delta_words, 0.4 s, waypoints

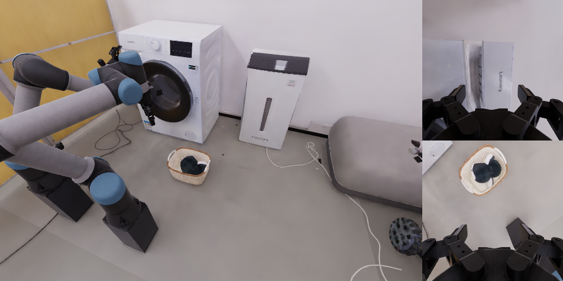R -295 520 713, 3 100 2, 49 1 -87, 85. L -577 392 1277, 31 -34 89, -12 -94 -32, 85. Camera 1142, 0 68 73, 100 0 0

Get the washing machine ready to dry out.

R right 0 L right 11 up 20 away 22 tipaway 0
